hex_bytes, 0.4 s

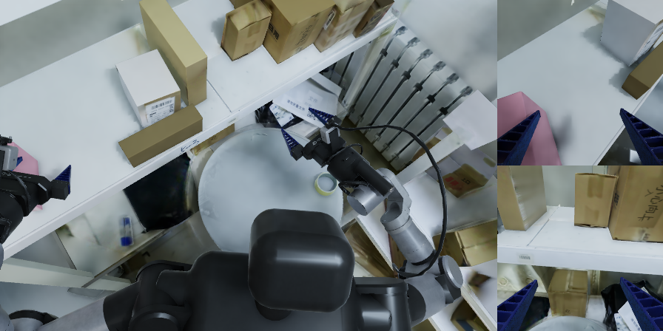R 154 901 474, -63 9 77, 77 -1 64, 103. L -429 731 274, 4 59 81, 98 11 -14, 102. Camera 1416, 2 94 35, 100 -2 0

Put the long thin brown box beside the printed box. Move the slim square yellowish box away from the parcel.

9B968B94CA377C17DB0007BB96594164972B96500A
